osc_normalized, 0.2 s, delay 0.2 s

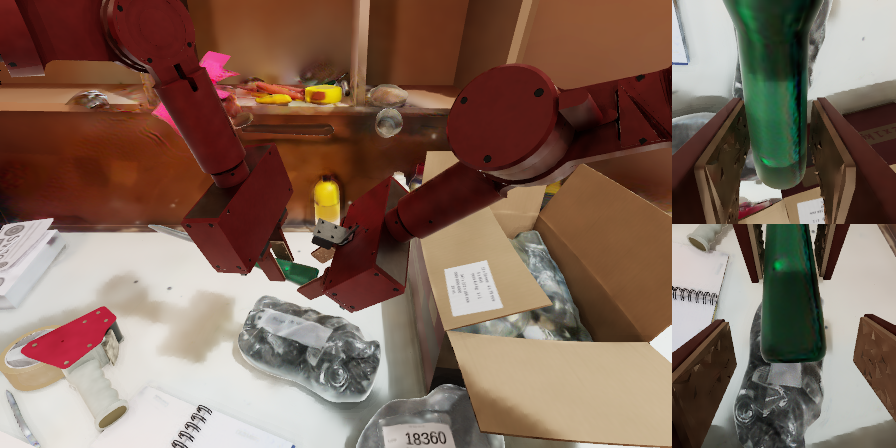R 494 22 253, 30 63 -71, 95 -23 20, 53. L 505 73 258, 15 -24 -96, 95 -23 20, 25. Base. Camera 171 -2 535, 84 0 -54, 0 -100 1

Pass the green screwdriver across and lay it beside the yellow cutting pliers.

[0.000, 0.000, 0.000, 0.000, 0.000, 0.000, 1.00, 0.000, 0.000, 0.000, 0.000, 0.000, 0.000, 1.00, 0.000, 0.000, 0.000]
